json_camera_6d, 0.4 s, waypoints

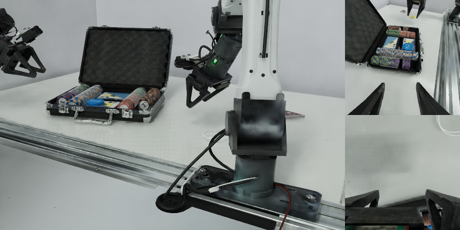R 69 -41 910, -39 74 54, -60 24 -76, 71. L -392 -127 996, 81 56 14, -6 33 -94, 61. Camera 318, 1 -95 -32
{"right": {"position": [0.069, -0.041, 0.910], "rotation": [0.699, 0.624, -0.350, -0.599, 0.244, -0.763], "gripper": 0.071}, "left": {"position": [-0.392, -0.127, 0.996], "rotation": [0.578, -0.759, -0.299, -0.062, 0.325, -0.944], "gripper": 0.061}}

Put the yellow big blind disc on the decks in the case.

{"right": {"position": [0.210, -0.003, 0.871], "rotation": [0.530, 0.716, -0.454, -0.777, 0.195, -0.599], "gripper": 0.072}, "left": {"position": [-0.392, -0.127, 0.996], "rotation": [0.577, -0.759, -0.302, -0.063, 0.327, -0.943], "gripper": 0.062}}
